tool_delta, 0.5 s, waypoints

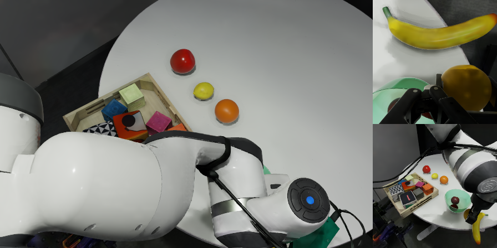R 157 891 203, -7 100 7, -67 1 -74, 57. Camera 986, 0 87 49, 100 0 0

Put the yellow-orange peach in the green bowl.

R489508479498498500460
